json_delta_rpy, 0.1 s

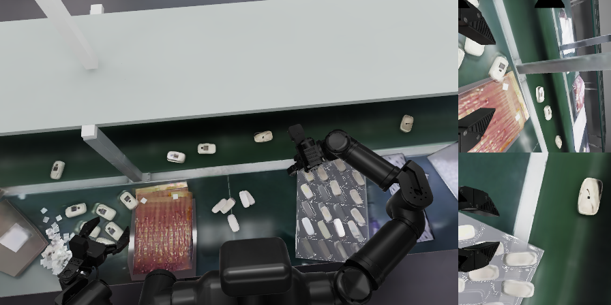R 419 -263 61, 4 -1 -100, 25 -97 1, 48. L 271 448 127, 77 -30 -56, -37 -93 -3, 108. Camera 77 42 1265, 35 -2 -94, -9 -100 -1

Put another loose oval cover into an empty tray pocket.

{"right": {"position": {"x": 1.4, "y": 31.0, "z": -1.8}, "rotation": {"roll": -0.2, "pitch": -0.6, "yaw": 0.0}, "grip": 0.46}}
